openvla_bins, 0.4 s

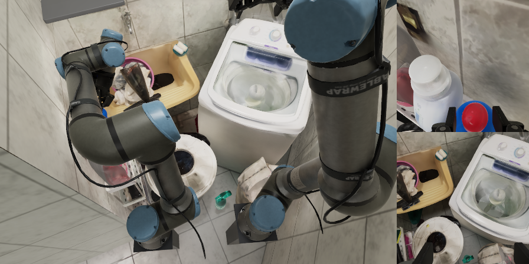R 138 -283 549, -4 0 100, 100 -8 4, 88. L -436 -101 979, -39 84 37, -81 -50 29, 44. Camera 1874, -1 -49 -87

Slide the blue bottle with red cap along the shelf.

128 128 128 128 128 128 255 127 127 126 128 128 128 1
